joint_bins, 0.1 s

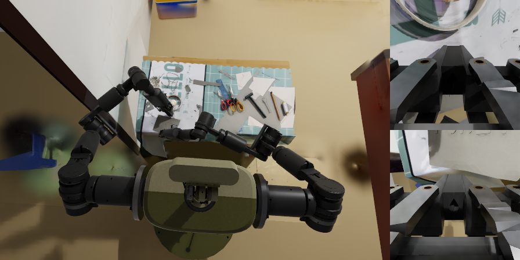R joints -51 111 26 -70 28 68 80, 309 200 24, 18 56 -81, -12 -81 -58, 0. L joints -132 -79 142 -82 -60 91 -41, 432 169 24, -16 -38 -91, -15 -90 40, 0. Camera -34 23 1257, 30 1 -96, 6 -100 1

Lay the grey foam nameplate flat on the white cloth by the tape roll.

129 128 129 126 129 131 129 2 125 127 129 128 128 130 126 0
